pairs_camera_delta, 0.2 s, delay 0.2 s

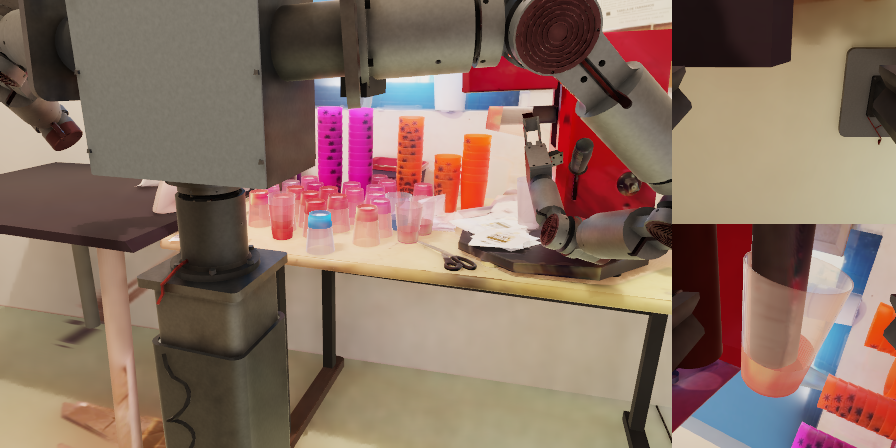R 432 -204 1162, 15 -62 77, 27 78 57, 81. L -501 -114 1264, -1 96 28, 94 11 -32, 82. Camera 456, -1 -95 -30

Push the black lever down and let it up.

R: position x=-13 y=+53 z=-92 rotation rx=-5.3 ry=+14.0 rz=-13.2 grip=+1 | L: position x=+0 y=+0 z=+0
